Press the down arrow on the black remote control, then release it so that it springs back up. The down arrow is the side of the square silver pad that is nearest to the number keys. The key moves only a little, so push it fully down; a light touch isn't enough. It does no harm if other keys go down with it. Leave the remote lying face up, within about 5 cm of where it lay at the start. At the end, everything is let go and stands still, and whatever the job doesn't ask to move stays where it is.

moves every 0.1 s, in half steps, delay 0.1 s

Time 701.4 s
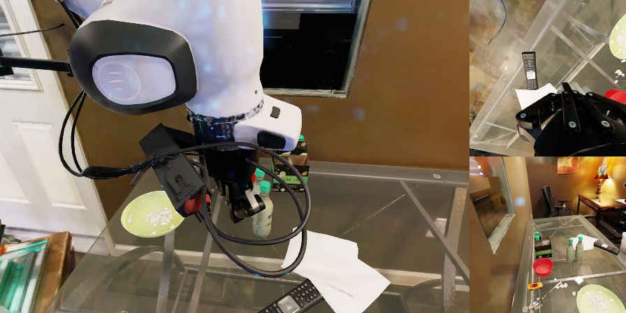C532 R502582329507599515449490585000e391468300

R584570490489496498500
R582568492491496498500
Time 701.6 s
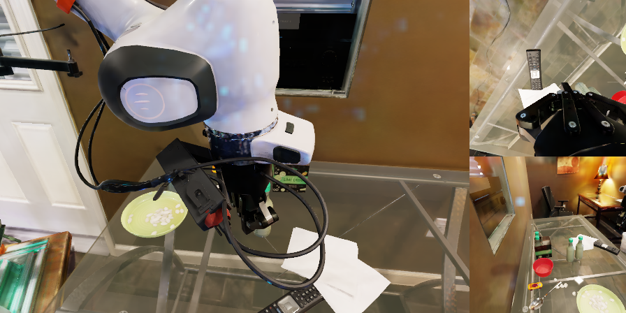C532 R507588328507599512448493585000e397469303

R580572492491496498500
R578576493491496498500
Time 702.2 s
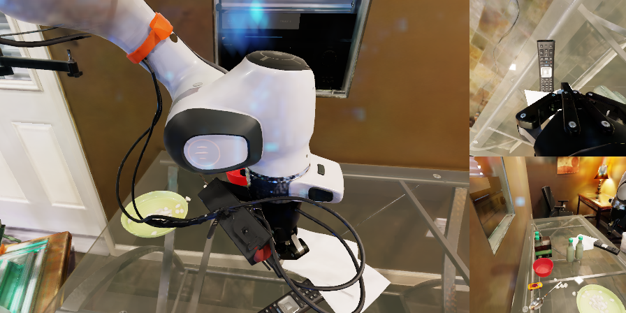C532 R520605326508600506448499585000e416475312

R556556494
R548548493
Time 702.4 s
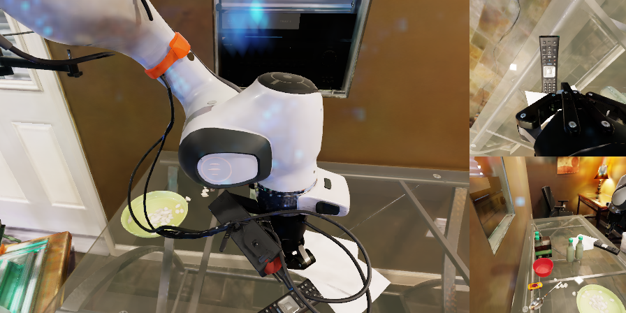C532 R523610326508600505448500585000e421478314

R542540495
R536536498
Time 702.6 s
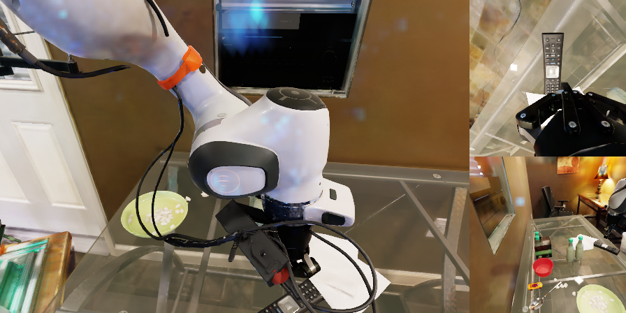C532 R525614325508600504448501585000e425480316

R535532500
R531528501
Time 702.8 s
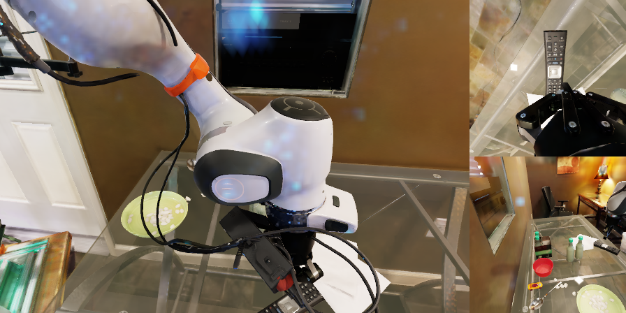C532 R526617325508600504448501585000e427482317

R529522502
R527520500
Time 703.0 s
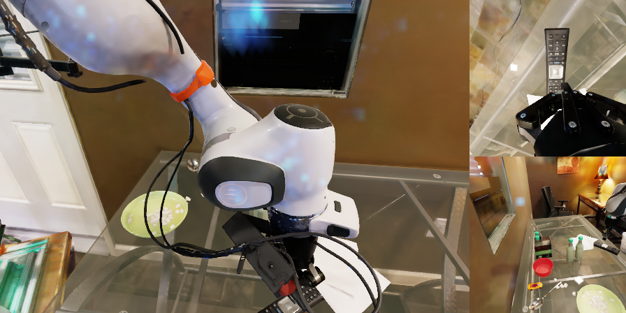C532 R527619325508600504448501585000e429483317

R527518500
R525516501
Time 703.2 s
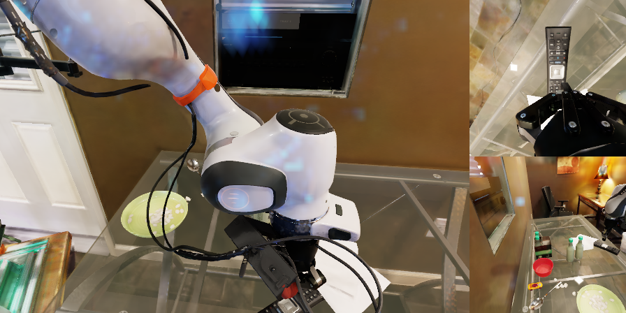C532 R528621325508600504448501585000e430484317

R525516501
R523510501
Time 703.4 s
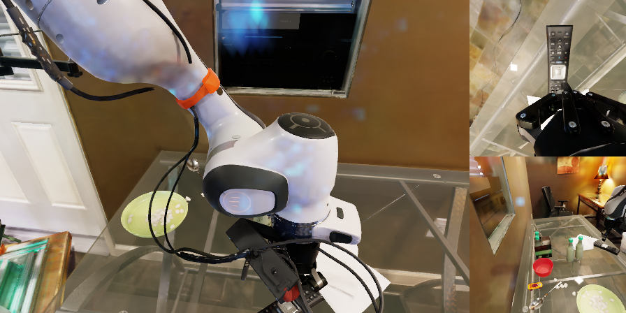C532 R529622325508600504448501585000e431485318

R521506501
R519502502
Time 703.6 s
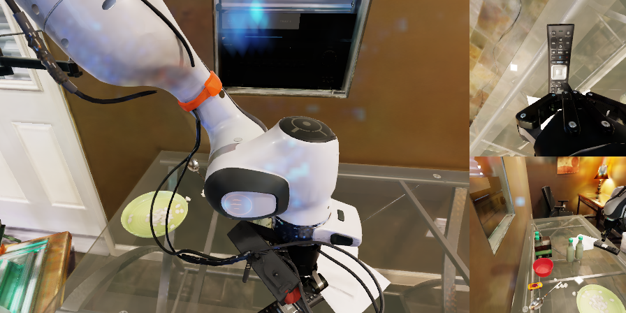C532 R529623324508600504448501585000e432486318

R517498502
R515498503
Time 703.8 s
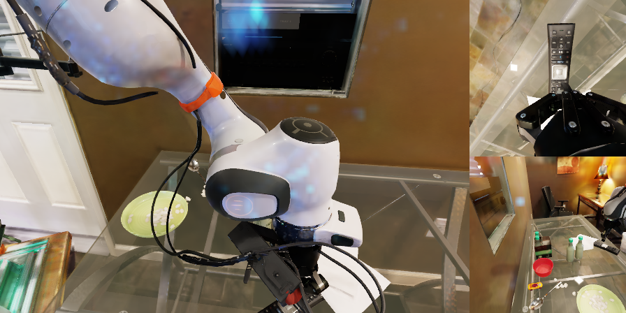C532 R530623325508600504448501585000e432486318

R513498501
R508500500
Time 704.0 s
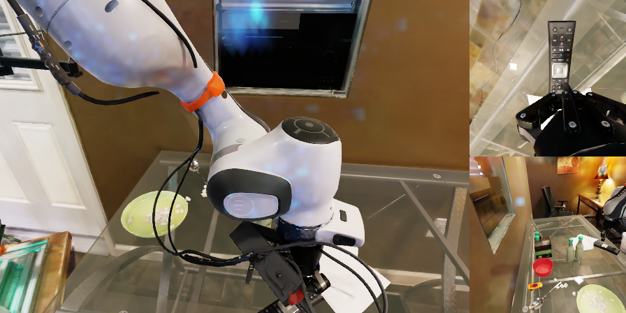C532 R531623325508600505447500585000e432486318

R504502501
hold
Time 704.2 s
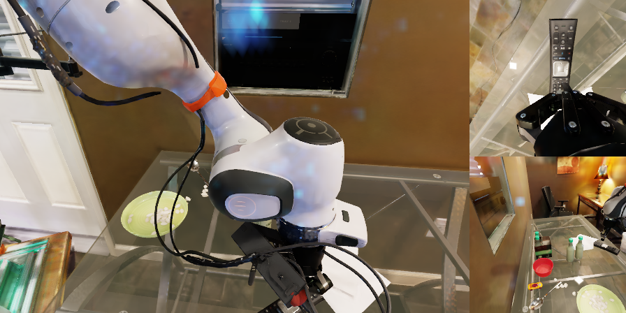C532 R531623325509599505447500585000e433487317

hold
hold
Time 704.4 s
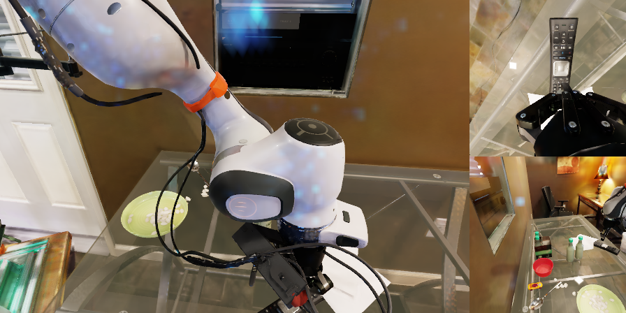C532 R531623325509599505447500585000e433487317

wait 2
R499512496
R497526495
R497524495
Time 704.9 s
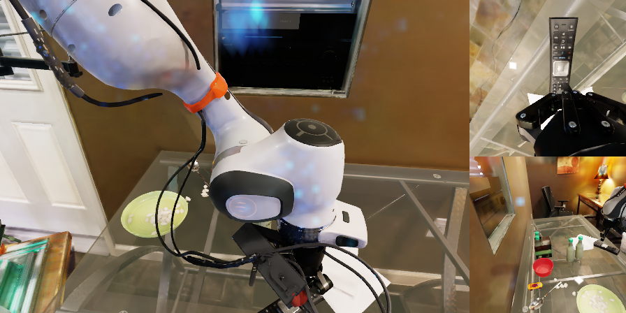C532 R532624325509599505447500585000e433487318

R497530495
R497530497
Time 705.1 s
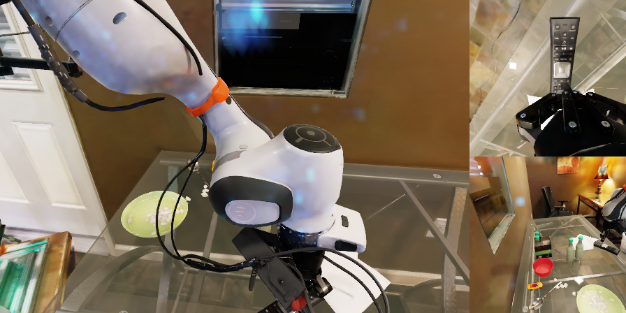C532 R531626324509599505447500585000e434488318

R497528497
R498520498
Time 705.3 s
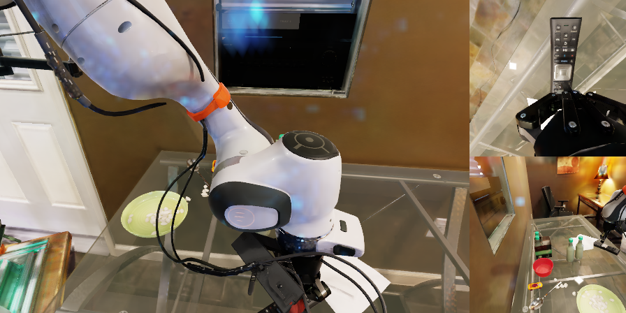C532 R531628324509599505447500585000e435489318

R500516498
R500514500
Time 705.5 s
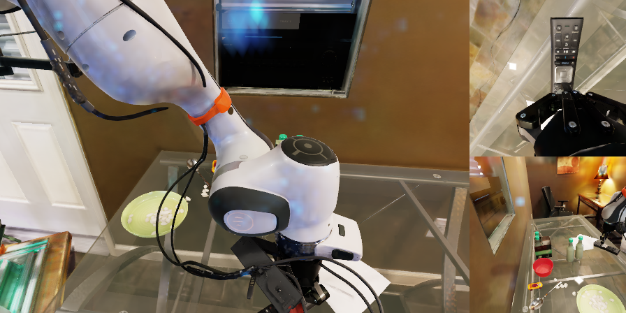C532 R531630324509600505447500585000e436490318

R500512500
R502514500
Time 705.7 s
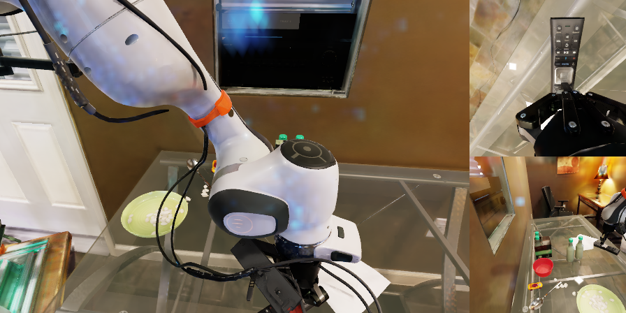C532 R531631324509600505447500585000e436490318

R502518500
R502514500
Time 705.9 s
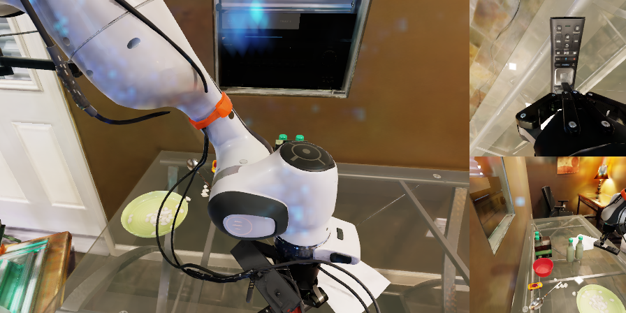C532 R531632324509599505447500585000e437491318

R502510500
R502510500
